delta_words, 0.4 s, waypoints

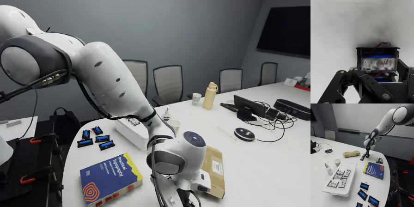R 130 626 345, -3 100 -4, -53 1 85, 70. Camera 664, 4 45 89, 100 -8 0

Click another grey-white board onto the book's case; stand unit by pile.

R right 3 down 8 away 7 tipaway 1 ccw 1 tipright 1 close 41
